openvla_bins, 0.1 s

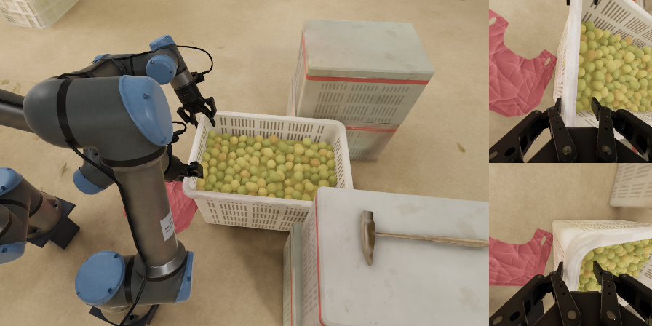R -139 -135 1064, 37 74 56, 92 -22 -33, 56. L -163 45 927, 37 26 89, 92 -22 -32, 56. Camera 1073, 0 -57 -82

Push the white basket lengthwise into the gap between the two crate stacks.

129 128 127 127 129 127 164 129 128 129 128 129 127 164
